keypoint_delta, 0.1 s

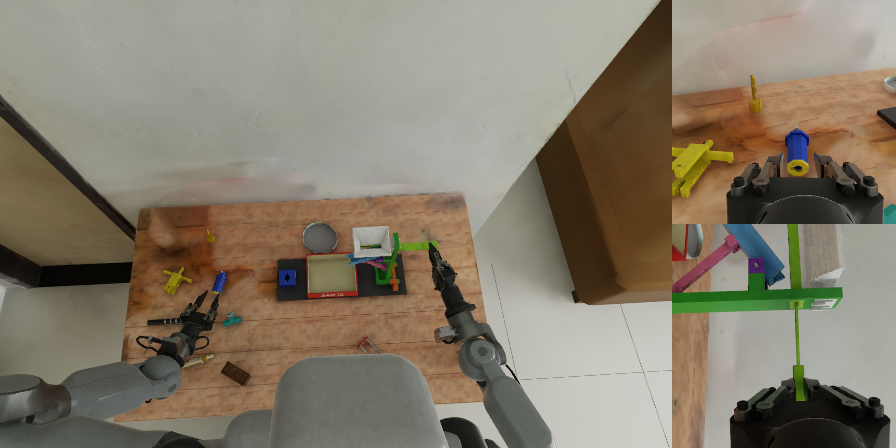R 256 1051 453, -28 1 96, -1 -100 1, 12. L -362 1228 374, 20 43 88, 98 -1 -22, 37. Camera 1272, 0 90 44, 100 0 0

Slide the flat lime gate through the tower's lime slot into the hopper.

R495500500501488499501512499 L500500500496500501504500499
